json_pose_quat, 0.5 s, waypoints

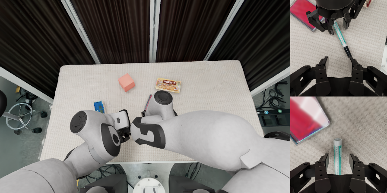R 369 7 29, -13 14 -98, -75 -67 0, 42. L 335 111 111, 11 -35 -93, -95 -30 0, 42. Camera 198 18 874, 38 2 -93, 3 -100 -1
{"right": {"position": [0.369, 0.007, 0.029], "rotation": [0.039, -0.909, 0.406, 0.087], "gripper": 0.042}, "left": {"position": [0.335, 0.111, 0.111], "rotation": [0.111, 0.793, -0.580, 0.151], "gripper": 0.042}}

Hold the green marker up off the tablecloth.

{"right": {"position": [0.372, 0.008, 0.025], "rotation": [0.041, -0.909, 0.406, 0.087]}, "left": {"position": [0.336, 0.111, 0.111], "rotation": [0.109, 0.791, -0.584, 0.146]}}
